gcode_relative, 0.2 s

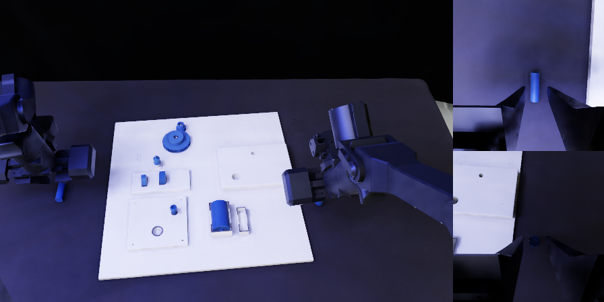R 345 -195 62, 49 8 -87, 16 -99 0, 31. L 380 329 45, 25 1 -97, 6 -100 0, 30. Camera -120 -2 713, 65 -1 -76, -1 -100 0

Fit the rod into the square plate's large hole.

T1 G91 G1 X0.2 Y-1.0 Z-11.7 A0.0 B0.0 C0.0 S31.0
T2 G91 G1 X0.0 Y0.0 Z0.0 A0.0 B0.0 C0.0 S30.8
